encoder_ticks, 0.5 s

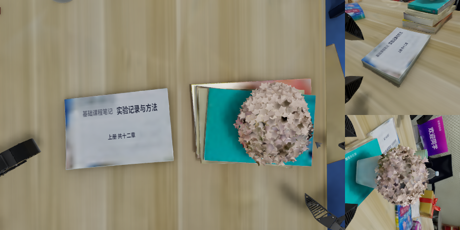R joints 38 -24 -24 -148 -19 32 55, 312 -170 165, 53 78 -34, 82 -57 -1, 94. L joints 32 62 33 -106 -26 -60 -43, 328 318 117, 35 -61 -71, -36 62 -70, 59. Camera 413 51 1016, -2 1 -100, 0 -100 -1
2475,1770,1776,363,1834,2407,2668,94,2415,2758,2426,846,1757,1363,1556,59

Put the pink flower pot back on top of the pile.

2497,1779,1715,339,1808,2418,2692,94,2415,2758,2426,846,1757,1363,1556,60
